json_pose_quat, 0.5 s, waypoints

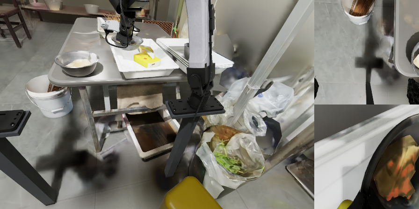R 427 -93 82, 54 6 -84, 81 -29 50, 3. L 271 358 312, 45 0 -90, 2 -100 1, 94. Camera -334 -31 342, 71 -28 -64, -26 -96 13
{"right": {"position": [0.427, -0.093, 0.082], "rotation": [0.145, 0.764, 0.580, 0.244], "gripper": 0.003}, "left": {"position": [0.271, 0.358, 0.312], "rotation": [0.002, 0.973, 0.013, 0.229], "gripper": 0.094}}

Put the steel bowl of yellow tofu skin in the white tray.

{"right": {"position": [0.423, -0.096, 0.054], "rotation": [0.142, 0.763, 0.584, 0.237], "gripper": 0.000}}
